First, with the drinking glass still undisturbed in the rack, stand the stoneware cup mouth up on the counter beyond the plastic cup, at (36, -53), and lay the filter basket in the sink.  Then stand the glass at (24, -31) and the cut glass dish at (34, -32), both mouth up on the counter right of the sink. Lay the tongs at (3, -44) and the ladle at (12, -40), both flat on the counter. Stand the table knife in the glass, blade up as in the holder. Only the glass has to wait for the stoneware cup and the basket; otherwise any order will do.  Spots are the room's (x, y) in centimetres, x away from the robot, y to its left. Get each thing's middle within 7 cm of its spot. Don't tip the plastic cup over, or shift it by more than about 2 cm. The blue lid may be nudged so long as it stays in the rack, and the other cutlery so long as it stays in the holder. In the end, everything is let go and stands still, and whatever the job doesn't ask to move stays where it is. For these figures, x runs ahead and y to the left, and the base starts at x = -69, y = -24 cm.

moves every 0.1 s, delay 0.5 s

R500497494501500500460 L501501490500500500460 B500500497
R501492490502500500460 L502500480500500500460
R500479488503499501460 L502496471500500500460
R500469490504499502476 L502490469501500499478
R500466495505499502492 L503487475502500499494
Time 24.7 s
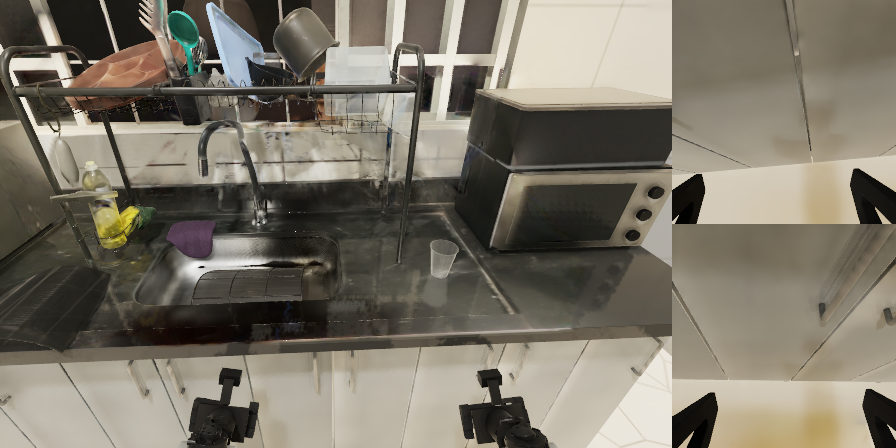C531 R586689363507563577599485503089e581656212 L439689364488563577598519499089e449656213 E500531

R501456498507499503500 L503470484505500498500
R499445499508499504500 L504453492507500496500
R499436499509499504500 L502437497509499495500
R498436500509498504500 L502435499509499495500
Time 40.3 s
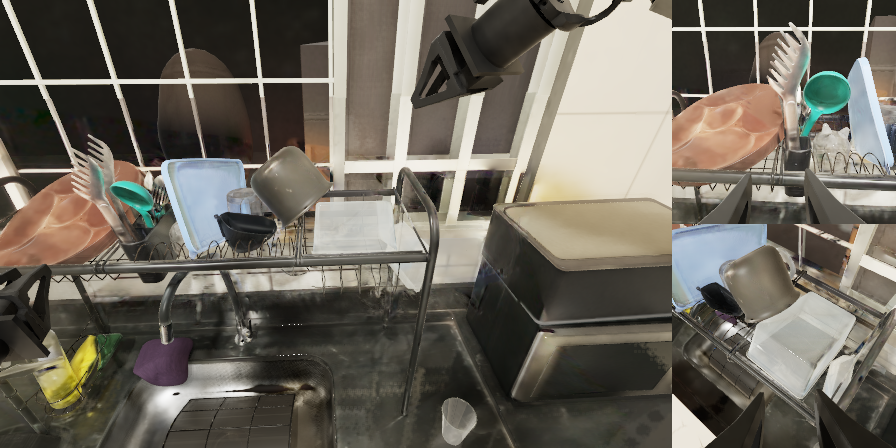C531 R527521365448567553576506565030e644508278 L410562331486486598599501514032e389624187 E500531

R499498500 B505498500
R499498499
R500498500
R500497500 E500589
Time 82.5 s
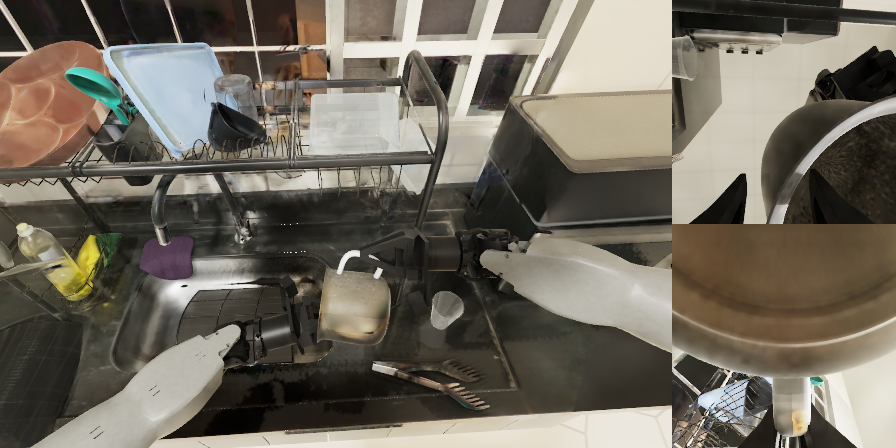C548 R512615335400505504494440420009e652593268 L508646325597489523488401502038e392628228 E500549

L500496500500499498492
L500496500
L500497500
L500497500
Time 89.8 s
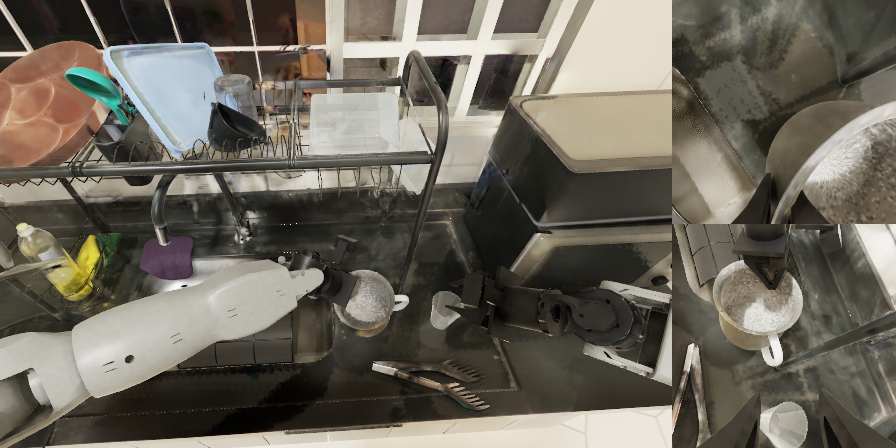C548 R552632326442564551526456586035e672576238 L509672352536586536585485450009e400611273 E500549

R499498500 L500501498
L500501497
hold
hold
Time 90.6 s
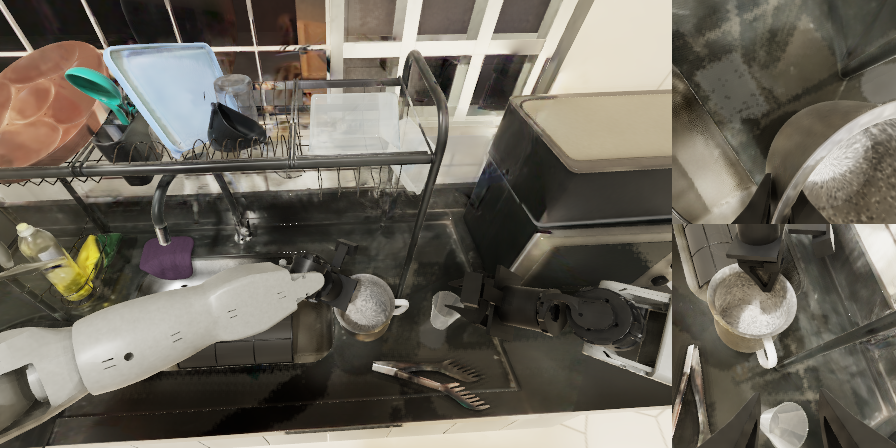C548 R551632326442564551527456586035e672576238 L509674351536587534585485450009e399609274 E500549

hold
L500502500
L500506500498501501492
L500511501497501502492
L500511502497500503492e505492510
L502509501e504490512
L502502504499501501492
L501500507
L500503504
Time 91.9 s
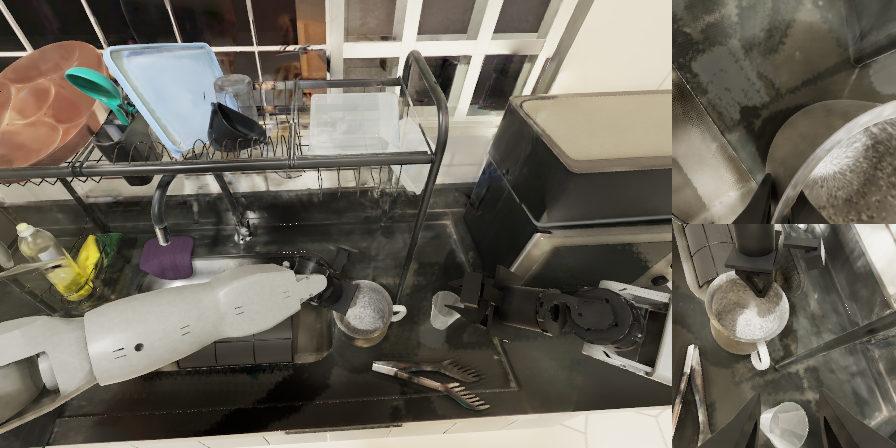C548 R551632326442564551527456586035e672576238 L509680351534589530585485450008e401607278 E500549

L500500500500500500492
L503498496
L502499495
L500497499
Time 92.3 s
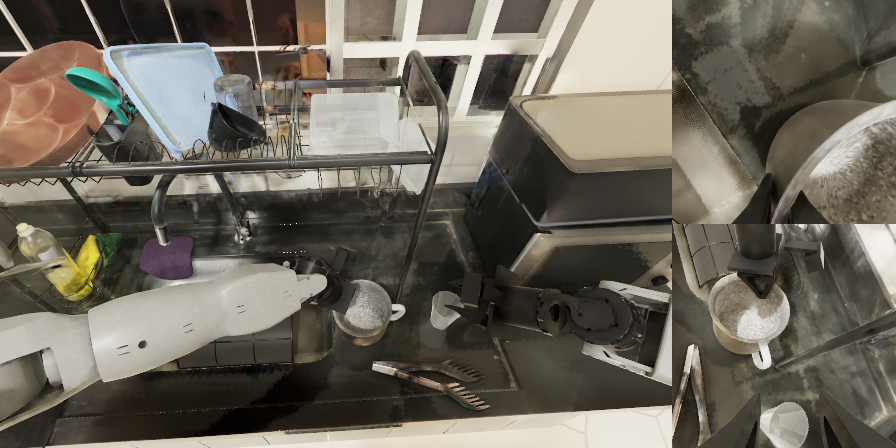C548 R551632326442564551527456586035e672576238 L509682352534589531585485450008e401607279 E500549

L500497500
L500498500
L500497500
L500497500
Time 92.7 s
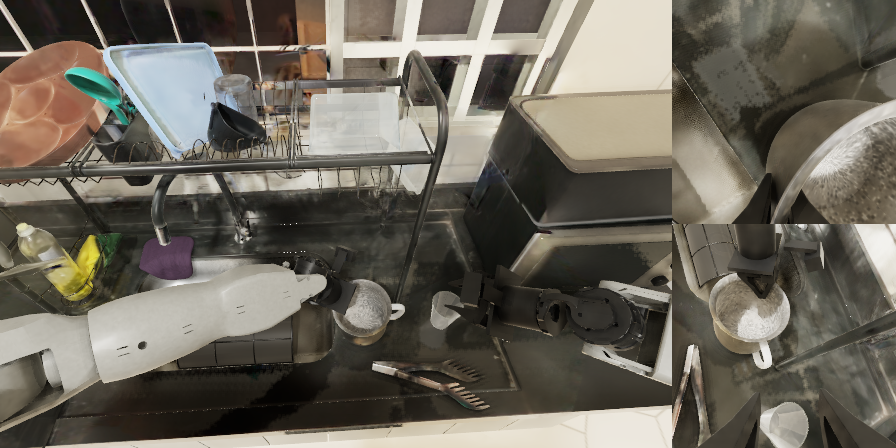C548 R551632326442564551527456586035e672576238 L508682351534589531586485450008e401607278 E500549

L500498500
hold
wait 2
R500499499500500500505 L500498500500500500527
R501498500500500500505 L500498500500500500527
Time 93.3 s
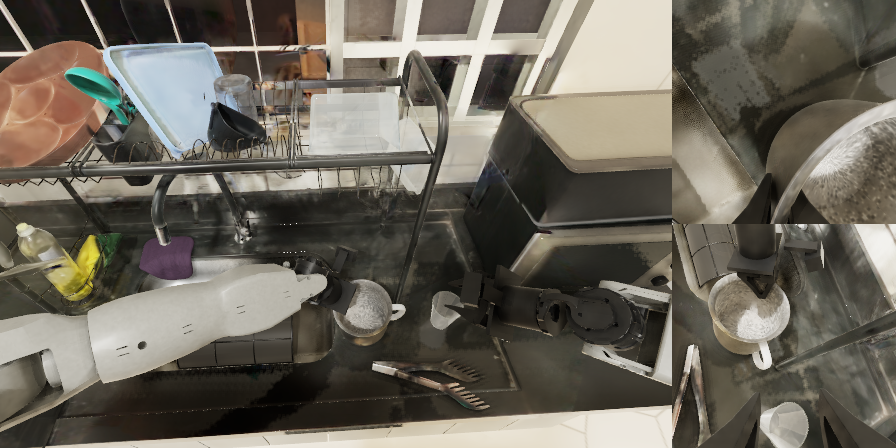C548 R551632326442564551527456586035e672576238 L509682351534589531585485450008e401607278 E500549

R501499499 L499499500500500500521
R500498500 L498503498
L498503498
L499501499
hold
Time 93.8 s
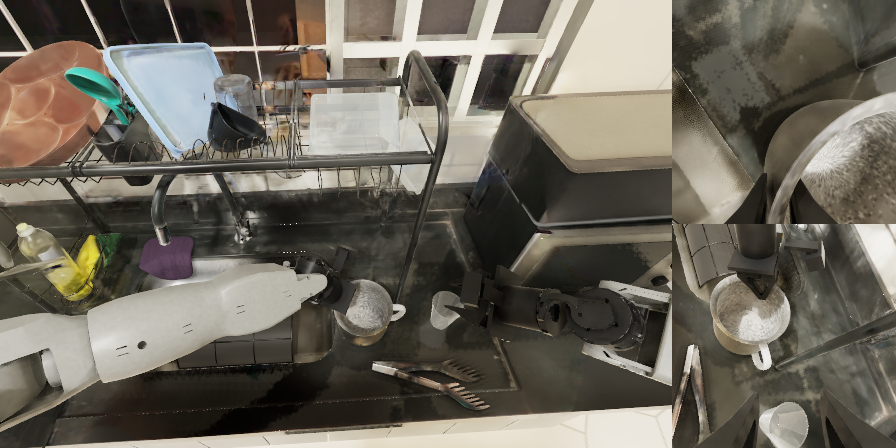C548 R551632326442564551527456586037e672576238 L509681351534589531585485450014e401607278 E500549

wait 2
L498495498
L496490497
L493481494
L489475493
L486470494e481477498
L484468494503500500500e479474498
L477469495508501501500
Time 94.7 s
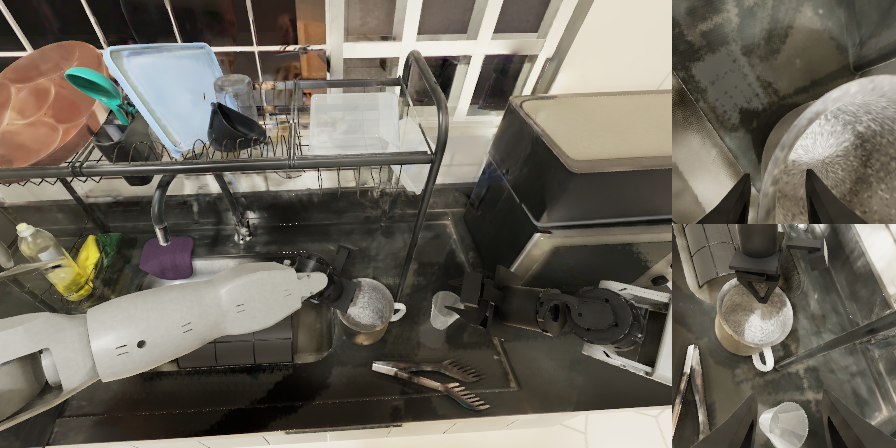C548 R551632326442564551527456586039e672576238 L509680351535589531585484450034e400607278 E500549

L472472493512502500500
L474482492509501500500
L472486489510501500500
L471483488513502500500
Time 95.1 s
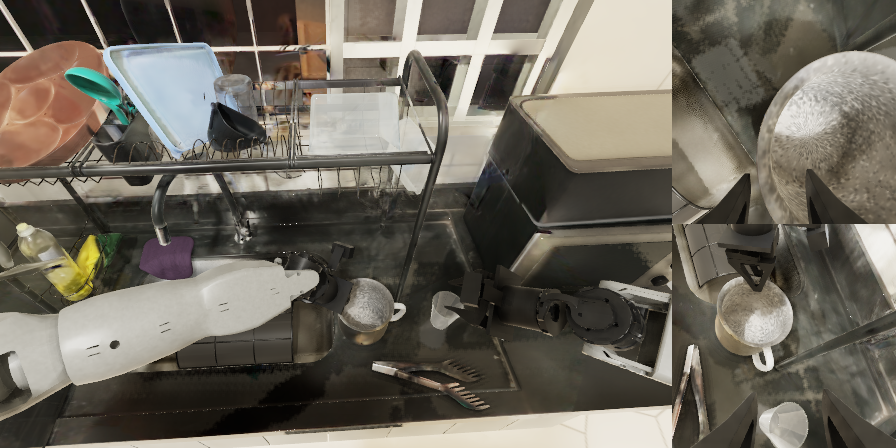C548 R551632326442564551527456586039e672576238 L507673347535589530585483450034e396603277 E500549

L473483485512503500500
L467484487511502500500
L467482488513502500500
L468483488512501500500
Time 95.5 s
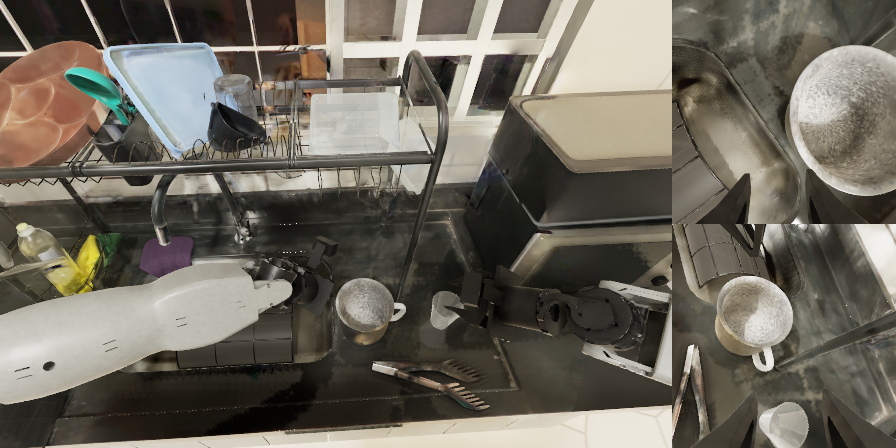C548 R551632326442564551527456586039e672576238 L496662345535583542584492446034e384594269 E500549

R496503500499501500500 L468484487512502500500
R492506501498502499500 L468483487513502500500
R488508499497502499500 L469483487512502500500
R480513499495503500500 L468484487512501501500
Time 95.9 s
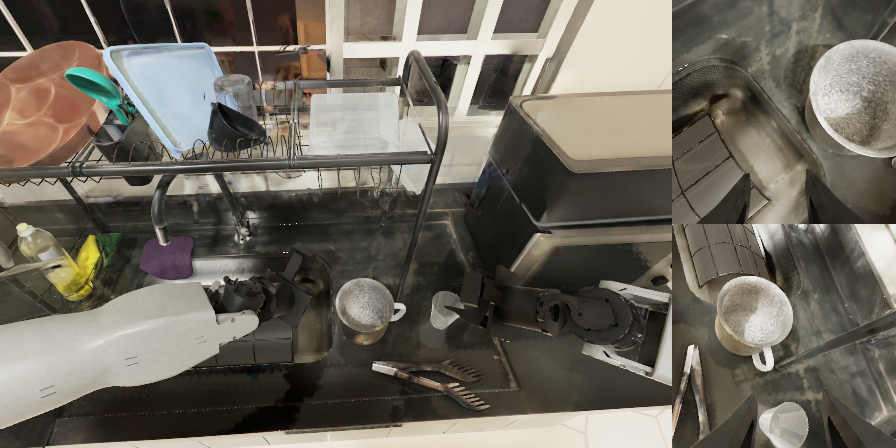C548 R551632326442564551527456586039e671576239 L486656341538574556582502442034e375588258 E500549

R476521500493505499500 L467482488513501501500
R473523500493504499500 L470484487512502500500
R470522499493504500500 L469485487512502500500
R471523500493505499500 L468484487512502500500
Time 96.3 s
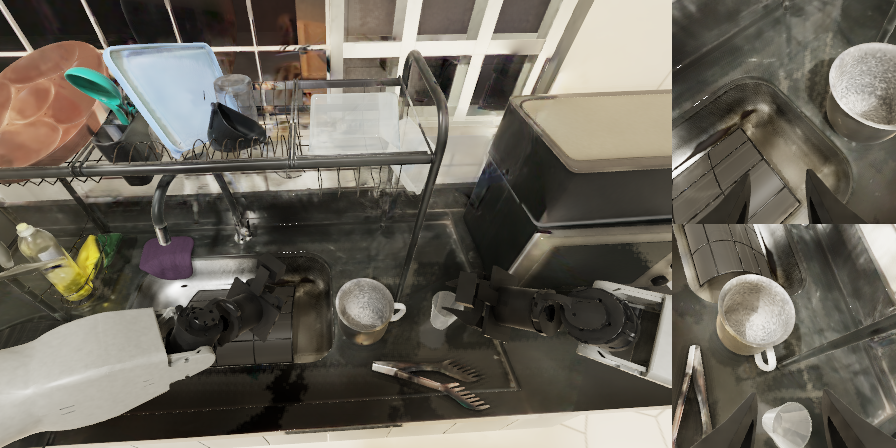C548 R551633326444565551528457586039e671577240 L477650337540563566580511441034e367581246 E500549

R472524500492505499500 L470483487512502500500
R469523499492504500500 L470481491511500503500
R469525499492505499500 L473478494510500505500
R471523500493505499500 L477476495509501505500
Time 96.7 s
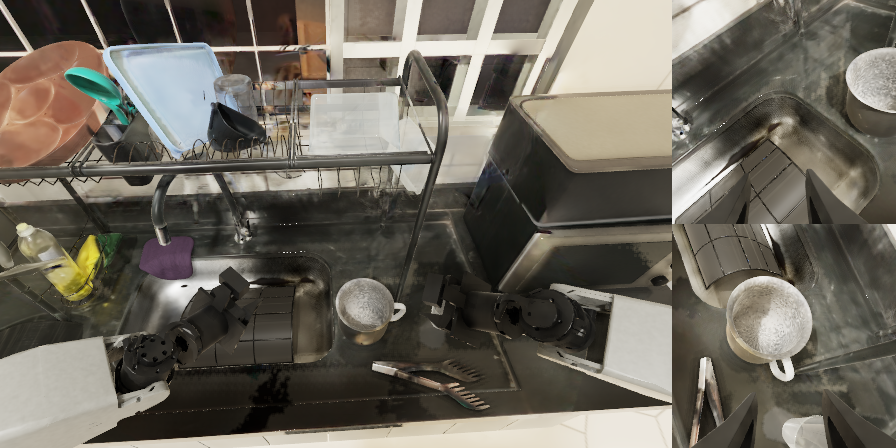C548 R541640326448570549533464587039e664588248 L464642332543548577578524442034e360572231 E500549

R469522499493505499500e471521522 L479472499508500509500
R470523499492505499500e471518523 L480467503508498513500
R474519501493503499500 L484466505507499512500
R480508506497503500500 L484466505506499511500
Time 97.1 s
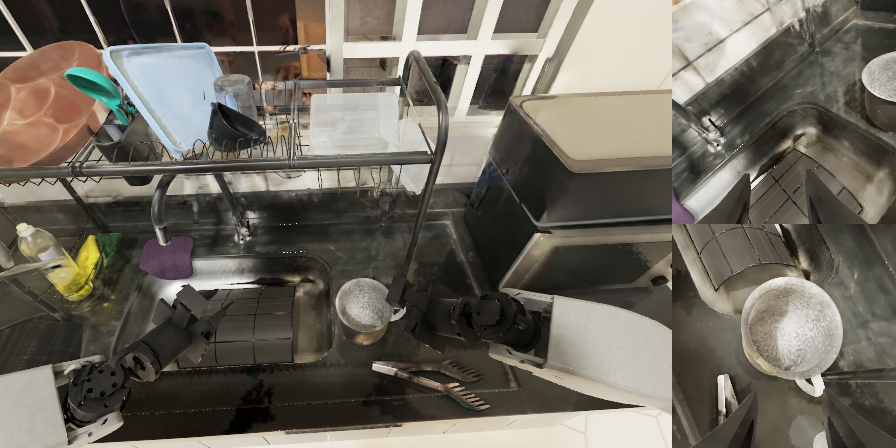C548 R531650327453576545540473588039e655600256 L453636328544535582575535444034e358563219 E500549

R485508502497503499500 L482466504506498513500
R490509499497502499500e492493517 L484466504507498512500e500478488
R494507497e499484519 L485466504507499512500e501477489
R498499501e503479518 L482470502506499514500e502476486
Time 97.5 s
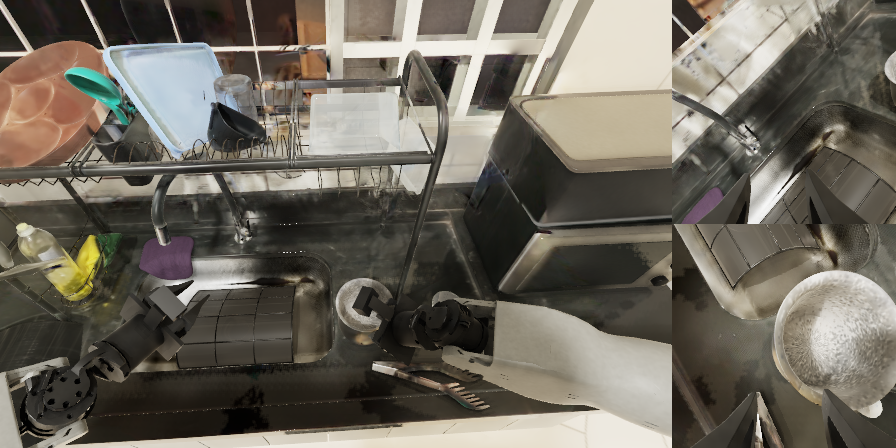C548 R521662325458582538546483587039e645610263 L445626327540532586569551449034e357556211 E500549

R502489513503501500500 L483476499504498513500
R503493510 L482473501505498512500
R501498502e503484511 L484465504507499513500
R501501498e503481514 L485466505506499512500
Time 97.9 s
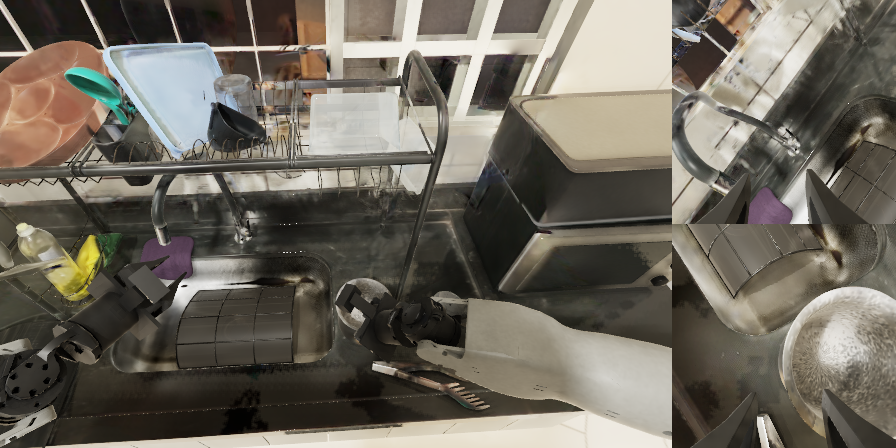C548 R515666324460584536549487586039e638613267 L439612330534529590561566456034e357550205 E500549

R502497502 L483467504506498512500
R501489512504501501500 L483466504507498513500
Re502483512 L484467504506499512500
R500504494e501481514 L484467504506498512500
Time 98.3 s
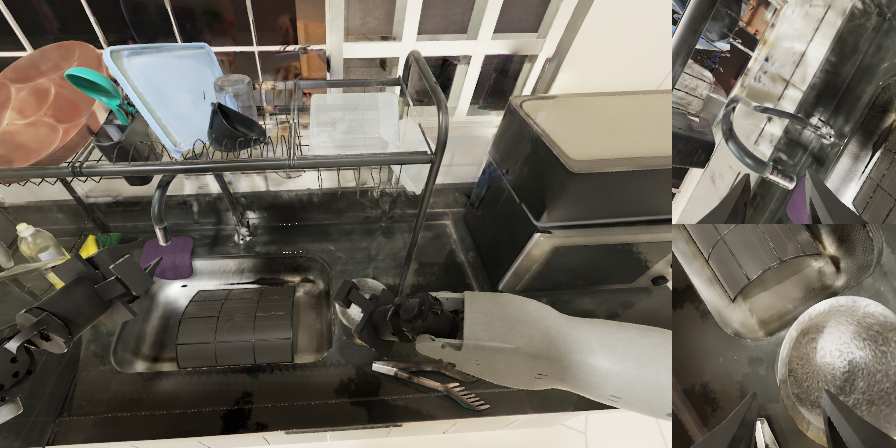C548 R514664327460584537549485586039e639608272 L433602330527528592548579462034e358543200 E500549

R501500498 L482466504507498514500
R499491507 L484468503506499512500
L485467503506498512500
R501503495 L484465505507497514500
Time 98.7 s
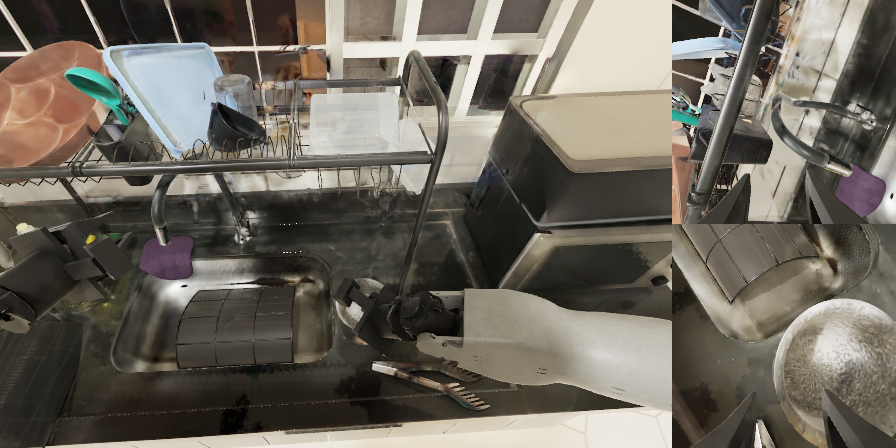C548 R514663328460583539549484585039e639605275 L426590332521524595534589470034e359538195 E500549

R501501498e500489507 L487468505507498512500e504484494
Re500489507 L495469506506497512500e502487501
R500495503 L501470506504496515500
R499497502 L504476505503497511500
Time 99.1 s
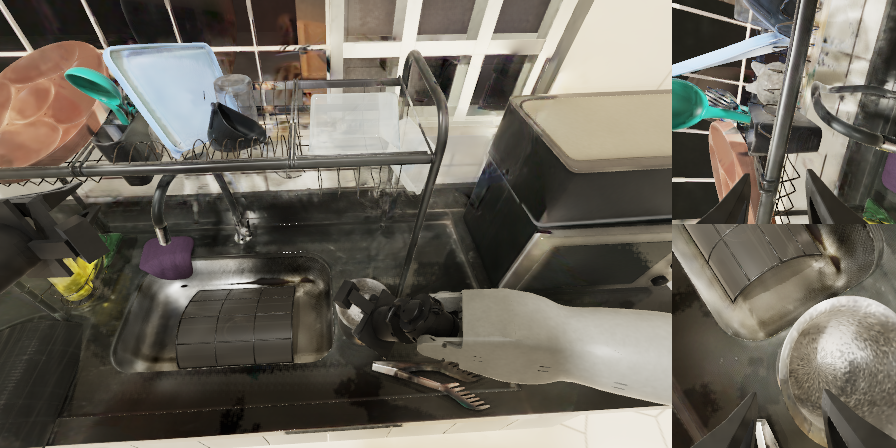C548 R514664327459583538549485586039e640602277 L421578334516520597518596478034e360534191 E500549

R500501498 L511478505504498508500
R500501497 L510482505503497508500
L512482505503499508500
R500498500 L510486504502499506500
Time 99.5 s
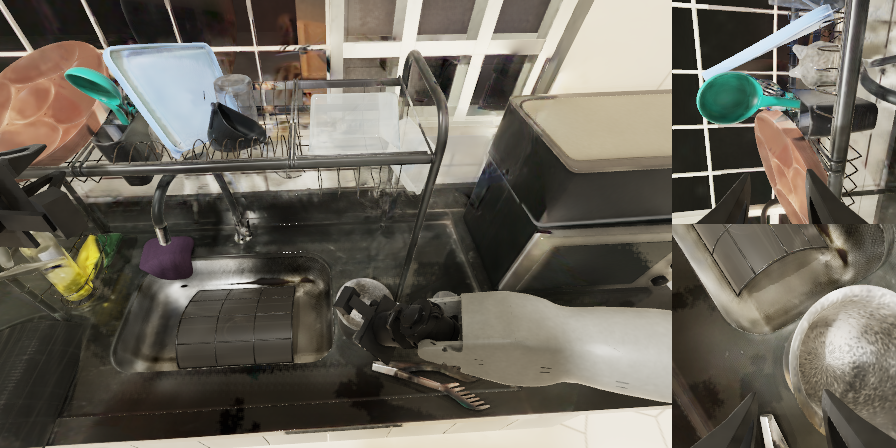C548 R515665326460584537549486586039e640600278 L416565336509513599500599487034e361529190 E500549

L507490503502498504500
L506492502502499502500
L505494501501500502500
L504493501501499503500
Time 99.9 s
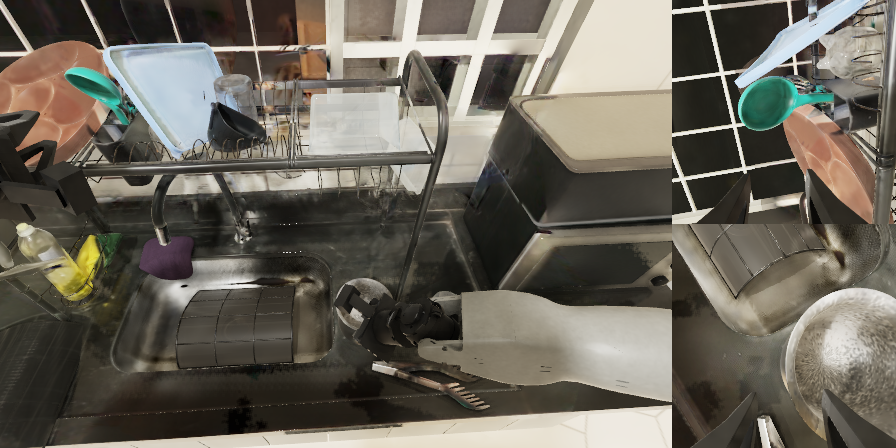C548 R515665326460584537549485586039e640599279 L419556338504509600486599491034e361530193 E500549

L504491502501499503500
L505492502501499503500
L504492502501499503500
L504495501
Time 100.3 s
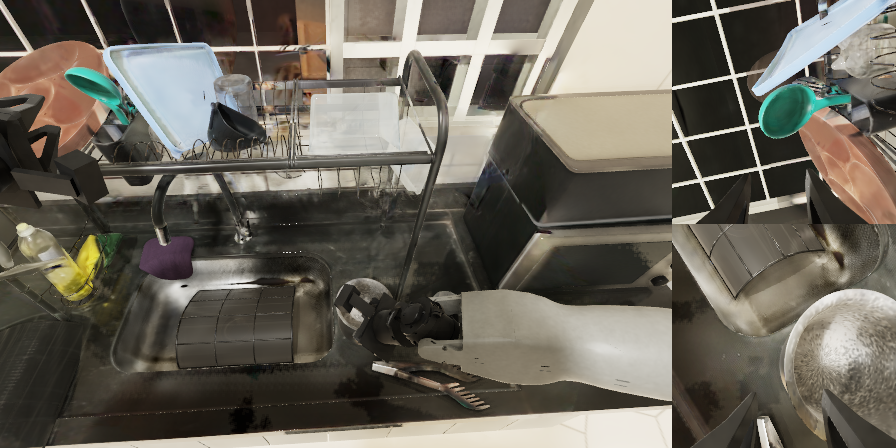C548 R515665326460583537549485586039e640599279 L421552339502507600481598493034e360531197 E500549

R499498500 L503497500
L501498500
L501497500
L501497500
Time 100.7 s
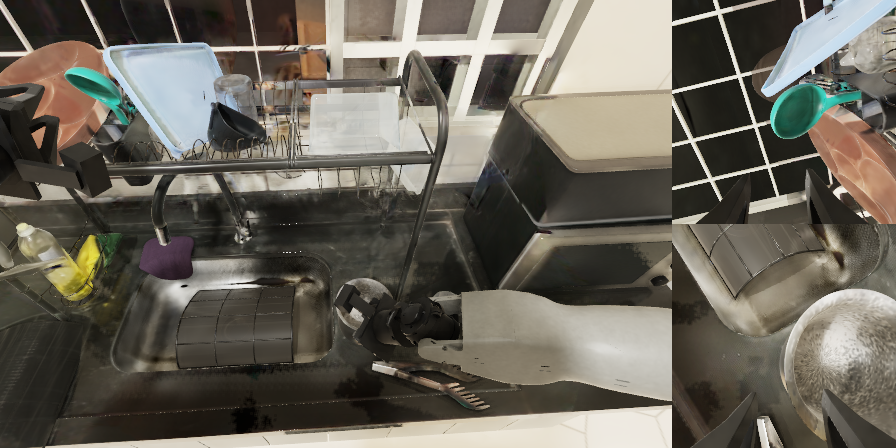C548 R515665326460583537549485586039e640599279 L422550340500506600476597494034e359532198 E500549

L501497500
hold
hold
hold
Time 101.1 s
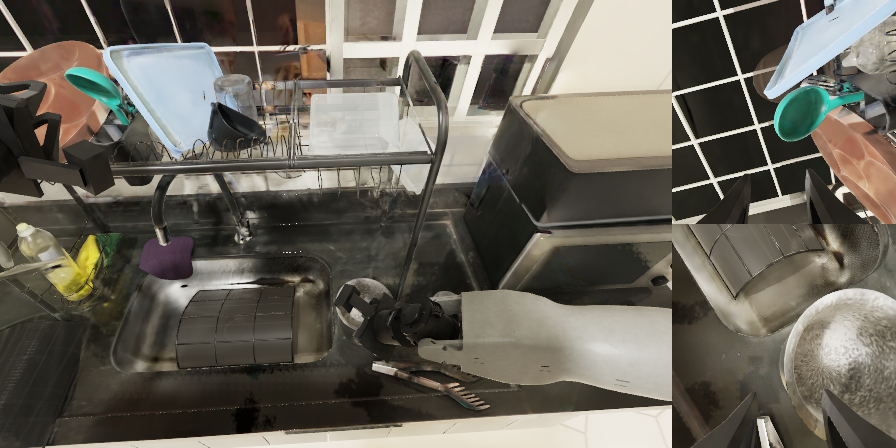C548 R515665326460583538549485586039e640599279 L423549341500506600476597494034e359532199 E500549

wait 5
R499501502
R498503503
R496509505
R493514506
R491516508
R490517508
R491516508
R492515505
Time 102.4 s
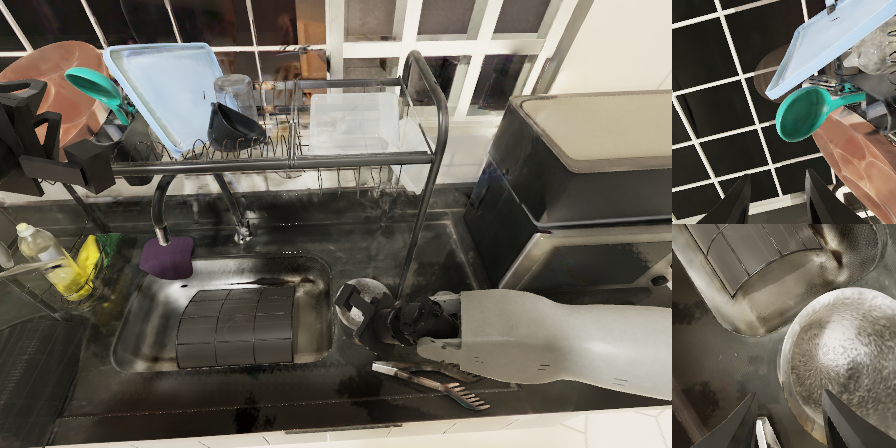C548 R515666328460584538550485586039e639600279 L423549341499506600476597494034e359532200 E500549

R494511503
R494509503
R495508502e494509497
R496508502e494509496
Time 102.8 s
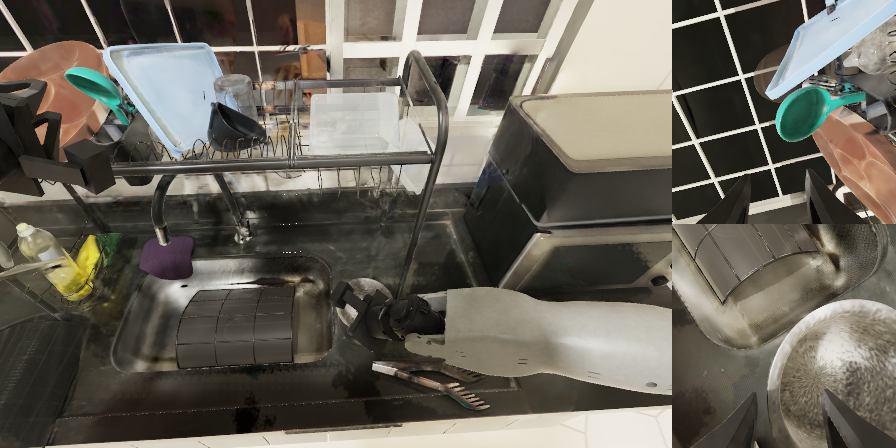C548 R512671332460583539550484585039e636601281 L423549341499506600476597494034e359532200 E500549

R497509499
R498507499
R497505501
R496506502
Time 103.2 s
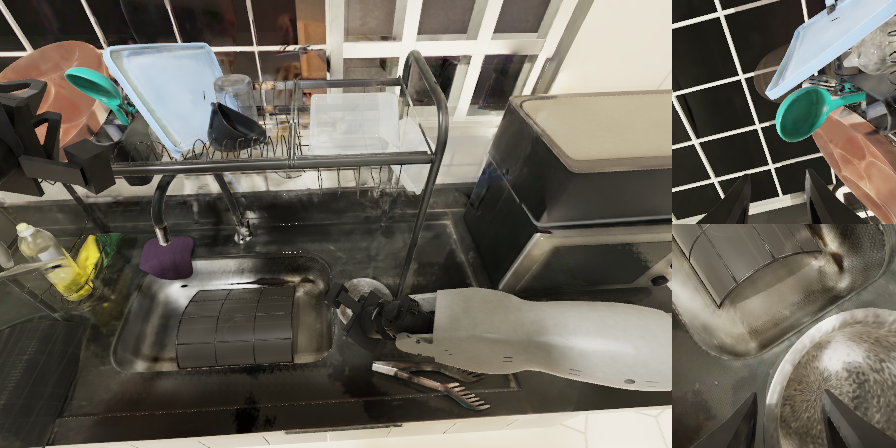C548 R510675334460583539550484585039e633603283 L423549341499506600476597494034e359532200 E500549

R497505500
R498502498
R499501498
hold
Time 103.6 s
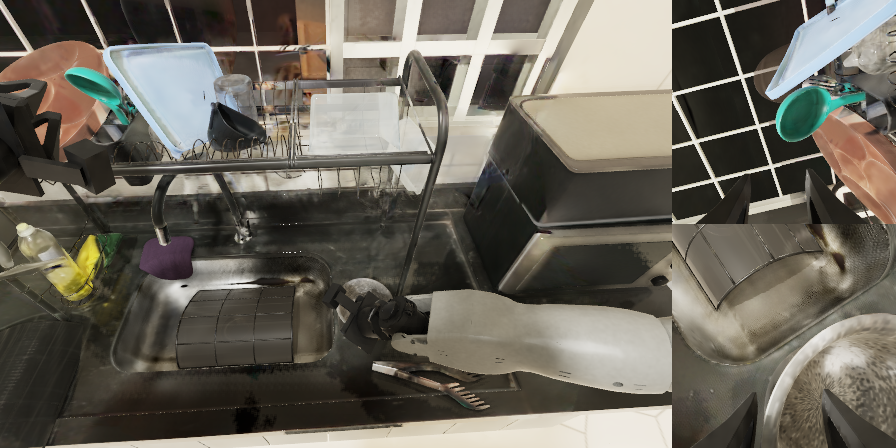C548 R509678335460583539550484585039e631606282 L423549341499506600476597494034e359532200 E500549

hold
hold
hold
hold
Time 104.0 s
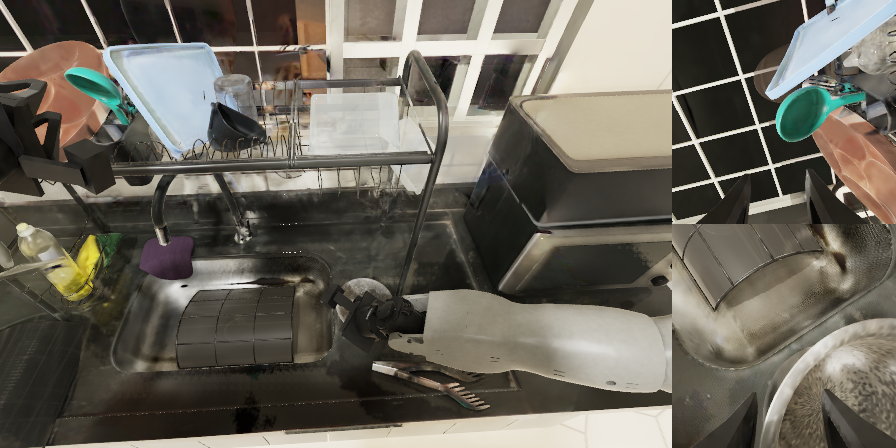C548 R508680336460583539550484585039e630607283 L423549341499506600476597494034e359532200 E500549

R500498500
R500498500
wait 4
R500498500500500500461
R500498500500500500461
R500498500500500500476
R501498503501500499491
R501498502500500499491
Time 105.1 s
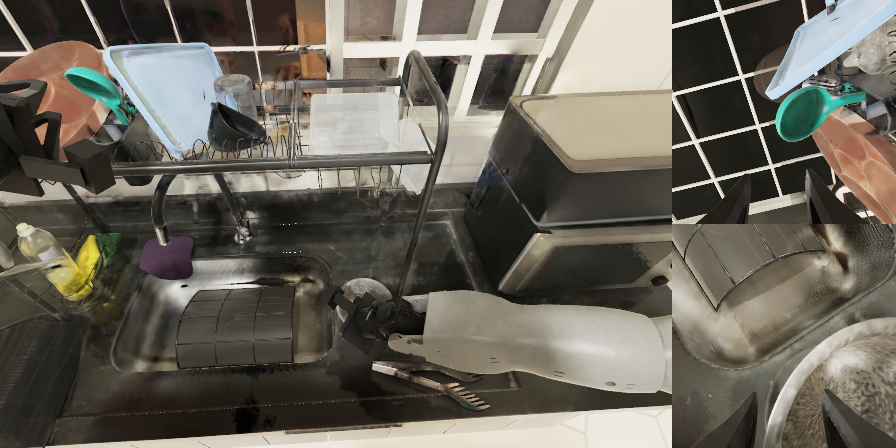C548 R508680336460583539550484585039e630607282 L423549341499506600476597494034e359532200 E500549

R501498502500500500491
hold
hold
hold
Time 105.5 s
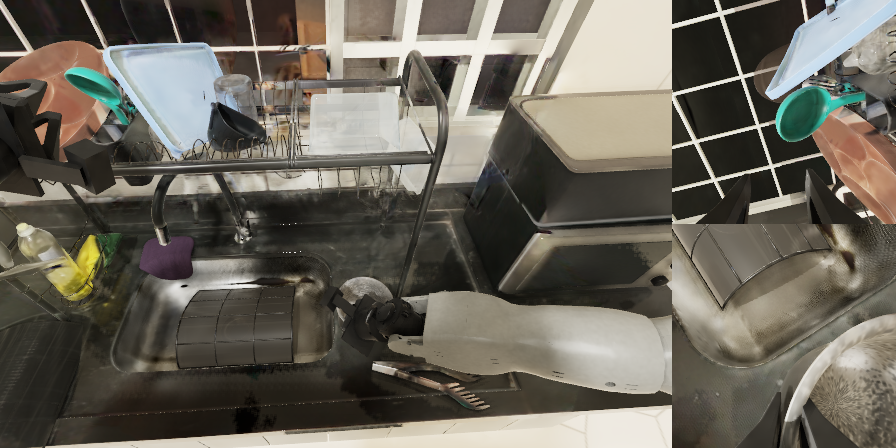C548 R508681334459584537549486586010e630607282 L423549341499506600476597494034e359532200 E500549

hold
R501495500
R501492500
R500485498
R499479497
R502471494501503502491
R502464494503506505491
R507462487503508508491
R511466479501510509491
R514467478501511509491
R513470477501510509491
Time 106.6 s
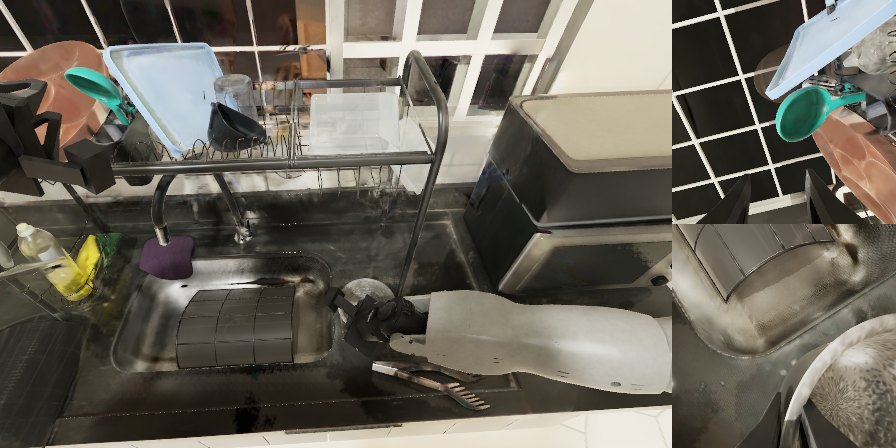C548 R509678333461585536550487586010e631606281 L423549341499506600476597494034e359532200 E500549

R508475482501507508491e517491486
R505480487501505506491e512491492
R502483498502502503491
R497486502
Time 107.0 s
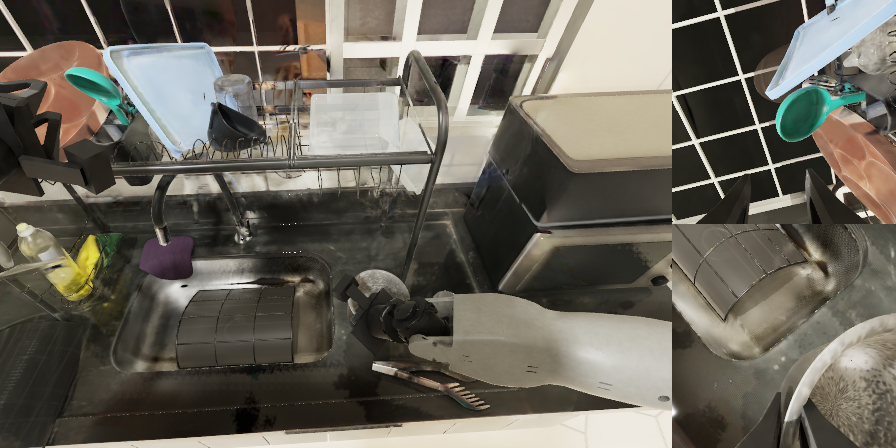C548 R513664330459580544562488578010e638605275 L423549341499506600476597494034e359532200 E500549

R495490500
R496491500
R496491501
R496490501
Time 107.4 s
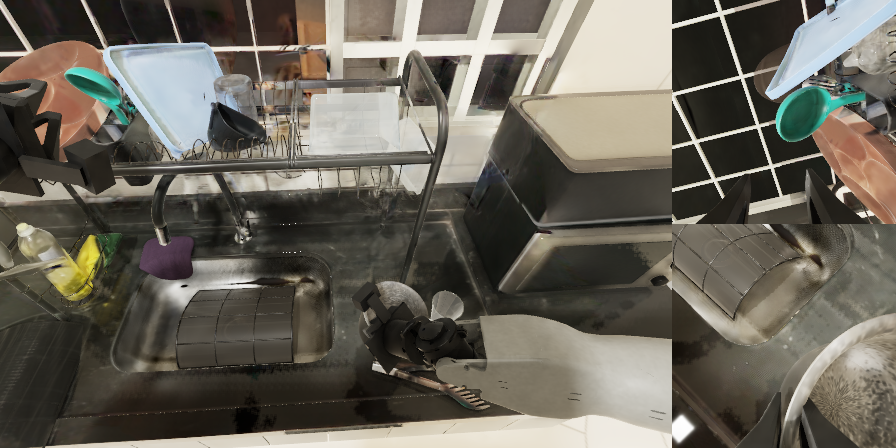C548 R518660323458577548570494571010e645604269 L423549341499506600476597494034e359532200 E500549

R496491500
R497493500
R499496500
R500498500
R500498501
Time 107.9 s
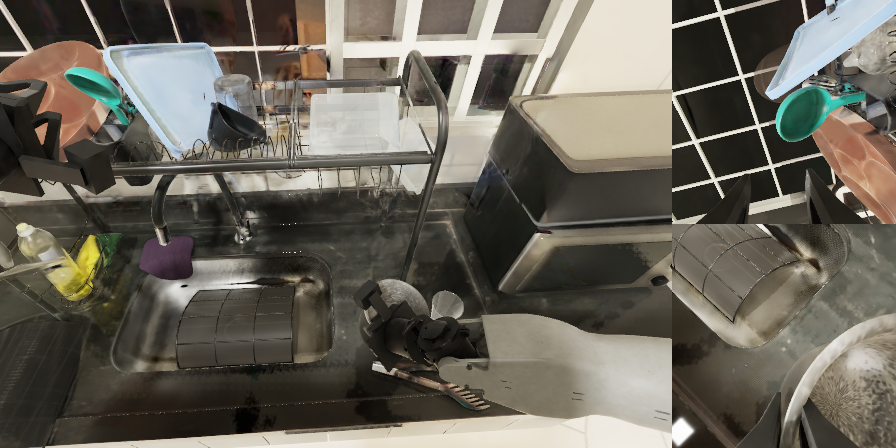C548 R518659323458577548570494571010e645604269 L423549341499506600476597494034e359532200 E500549

R500498500
hold
hold
hold
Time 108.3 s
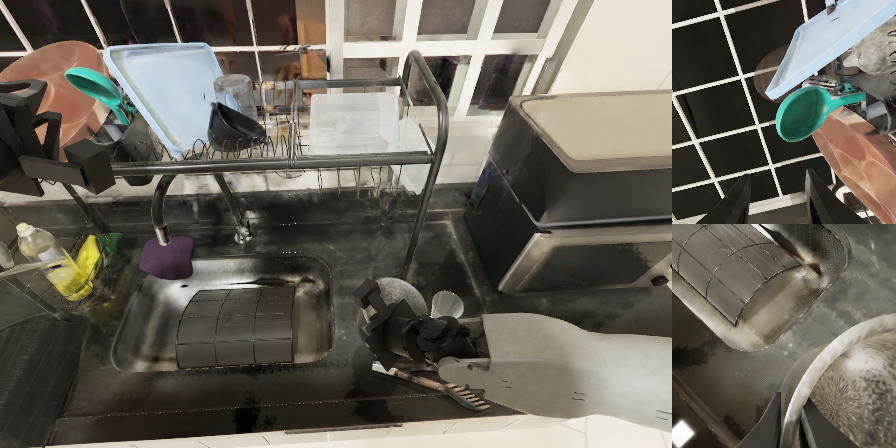C548 R517657323457576549570494571010e645604268 L423549341499506600476597494034e359532200 E500549

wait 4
R507497501502501500491
R513495501504502500491
R526493501507503499491
R537494501509503498491
R531497500506503499491
R531497500506503499491
R532494500509503499491
R530493498508502500491e519489472
R536496501507504499491e519488469
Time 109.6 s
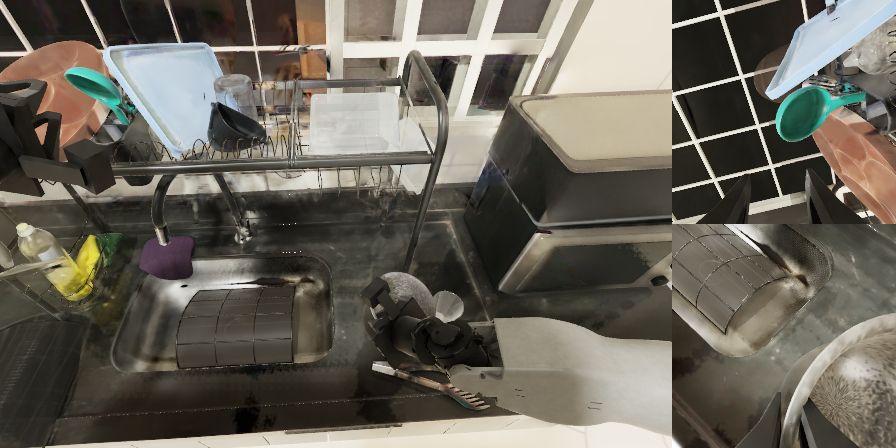C548 R522654325457571556571488569010e649602265 L423549341499506600476597494034e359532200 E500549

R538494503509505499491
R531499498506503499491
R529497507502505500491
R530493519500508501491
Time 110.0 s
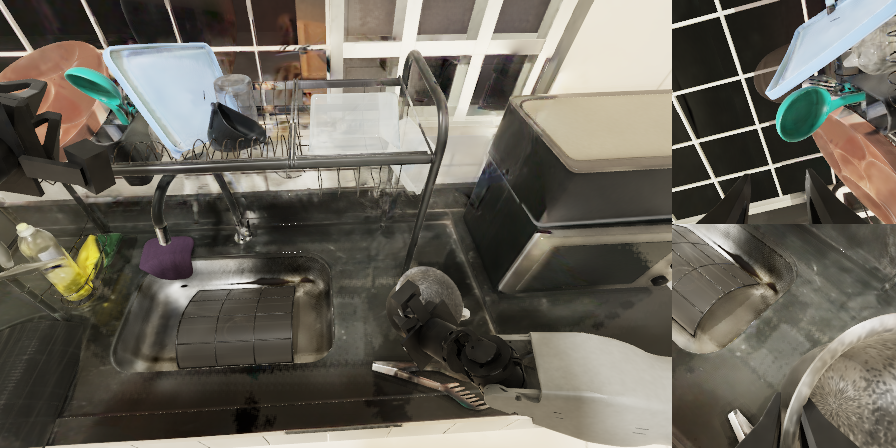C548 R532651326459564565574481565010e656597258 L423549341499506600476597494034e359532200 E500549

R522494517500506501491
R520495523497507501491
R519497528492509502491
R517495529494508502491
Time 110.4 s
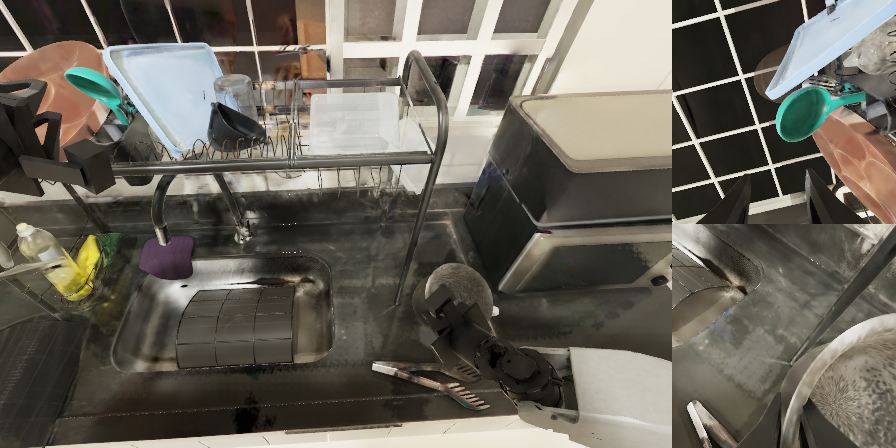C548 R546649327464556574577473558010e663591248 L423549341499506600476597494034e359532200 E500549

R517493531494508502491e496503506
R516496530492509503491e494505508
R514500525492508502491
R511503526493507502491
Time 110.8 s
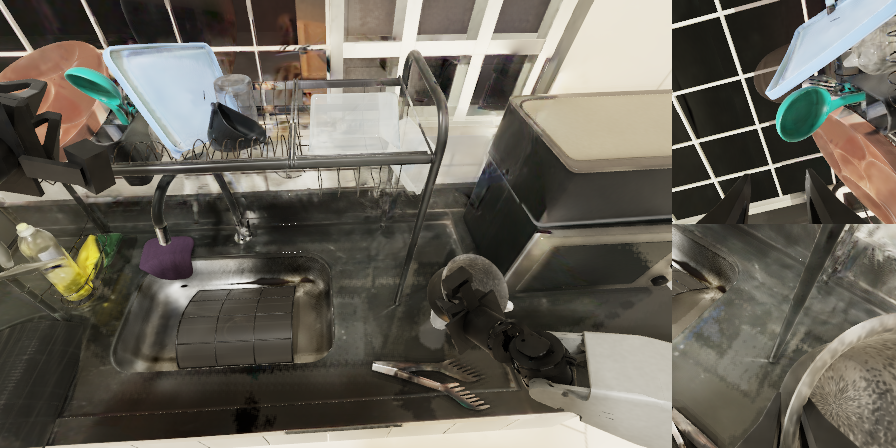C548 R554647334469559575583479551010e665588247 L423549341499506600476597494034e359532200 E500549

R512498534495507503491
R508494532498505502491
R503495532500503502491
R499499533501502503491
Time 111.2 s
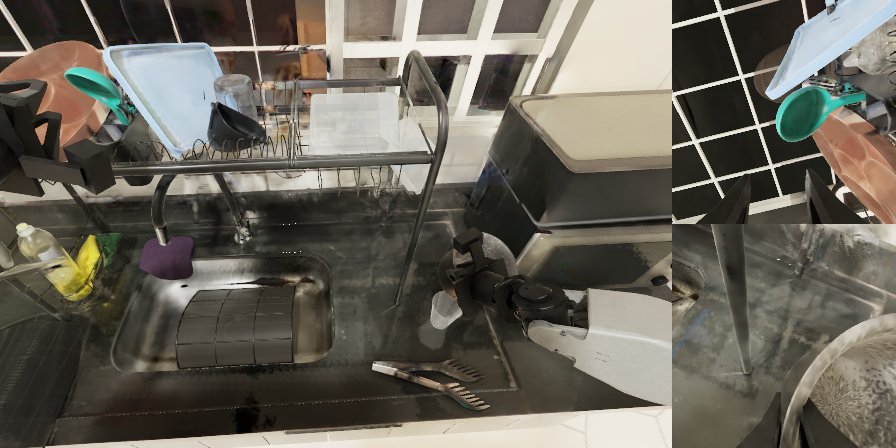C548 R560644346475563573589486543010e664589249 L423549341499506600476597494034e359532200 E500549

R496499530502501503491
R496497532503501503491e486513513
R495497535504501503491e484514514
R496501530503502502491
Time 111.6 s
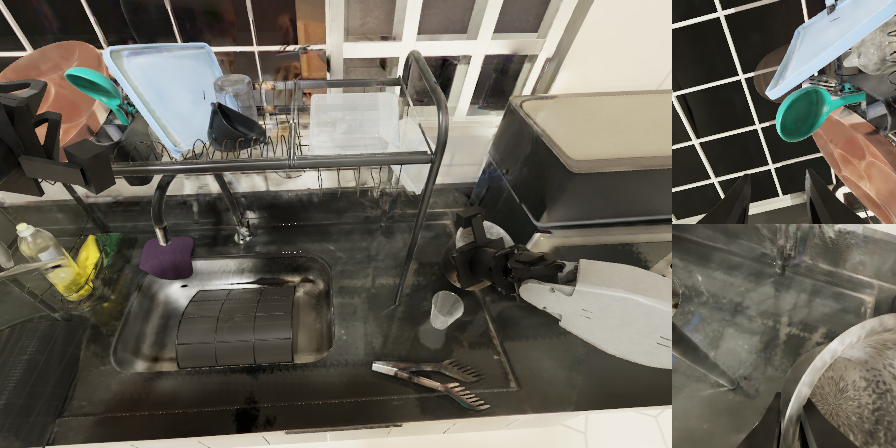C548 R564644358480568570593492535010e661591255 L423549341499506600476597494034e359532200 E500549

R494513526499500500491
R493515529498498499491
R496509522
R498514517496499496491
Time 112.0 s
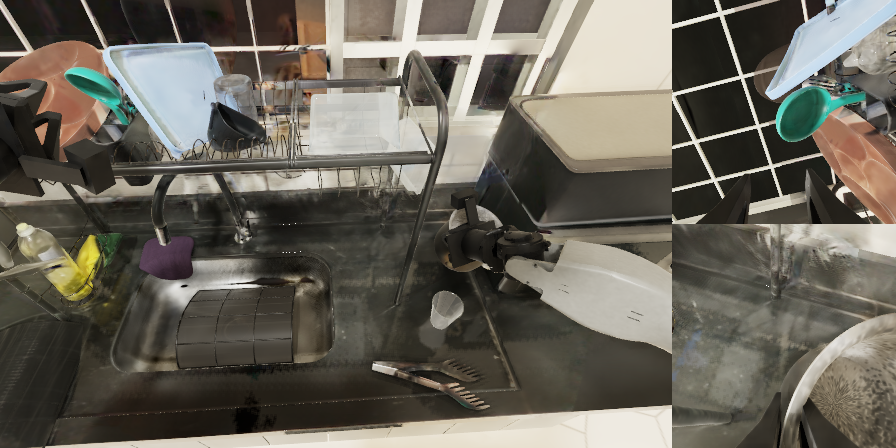C548 R563643371477564573594495534010e656594260 L423549341499506600476597494034e359532200 E500549

R497526514492496494491
R502523514494498494491
R498521513494498495491e484507513
R495525514492496494491
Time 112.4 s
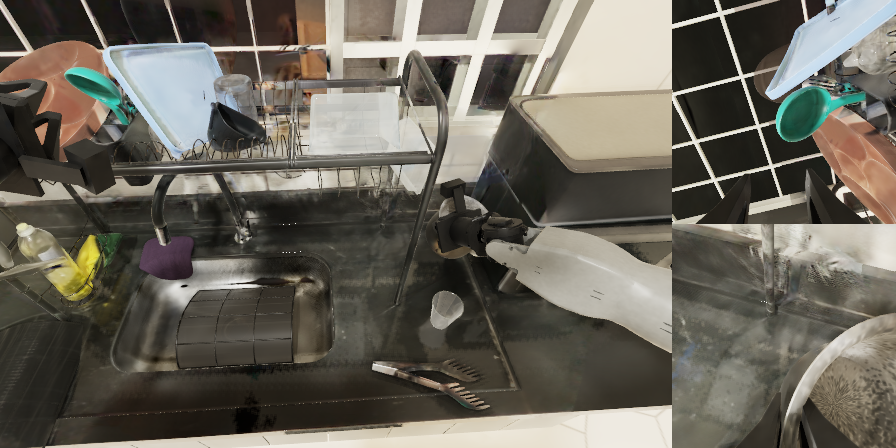C548 R560648382477564573594495534010e650599266 L423549341499506600476597494034e359532200 E500549

R499523514494497494491
R497524512494497494491
R496524512493497494491
R501520513494498495491
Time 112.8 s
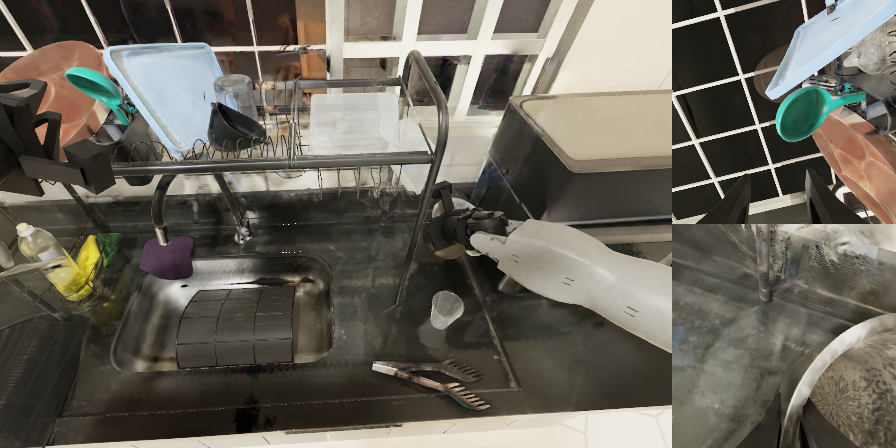C548 R560657386479571567592491538010e644601272 L423549341499506600476597494034e359532200 E500549

R499515510496498497491
R498513507497499498491e491492513
R502513507497500497491e492491512
R503506507
